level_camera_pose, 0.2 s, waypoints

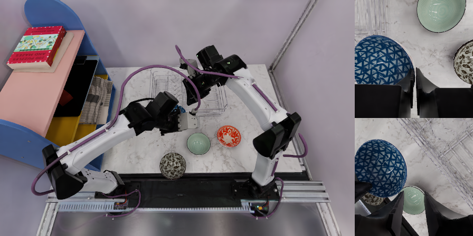R 40 612 439, -58 79 18, 63 30 72, 31. L -29 652 334, 53 81 27, 4 29 -96, 4. Camera 858, -2 87 50, 100 3 0
R510653360442579518563530572031 L493663333553581527504529404004

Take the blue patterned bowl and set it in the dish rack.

R508653357440579515561533572030 L496662333556579527501531405000
